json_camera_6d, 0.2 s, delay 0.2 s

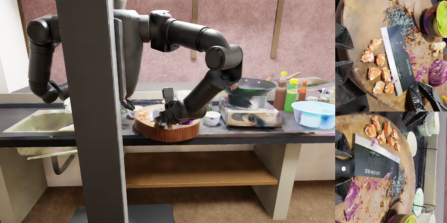R -31 50 1210, -23 17 96, 97 -8 25, 34. L -208 -18 1336, 70 71 6, -24 31 -92, 18. Camera 518, 0 -95 -32
{"right": {"position": [-0.031, 0.050, 1.210], "rotation": [-0.121, -0.982, 0.148, 0.966, -0.082, 0.246], "gripper": 0.034}, "left": {"position": [-0.208, -0.018, 1.336], "rotation": [0.673, -0.628, -0.390, -0.241, 0.313, -0.919], "gripper": 0.018}}

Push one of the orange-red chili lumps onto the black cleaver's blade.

{"right": {"position": [-0.029, 0.046, 1.208], "rotation": [-0.186, -0.974, 0.131, 0.965, -0.156, 0.210], "gripper": 0.000}, "left": {"position": [-0.208, -0.019, 1.336], "rotation": [0.673, -0.628, -0.391, -0.241, 0.313, -0.919], "gripper": 0.018}}
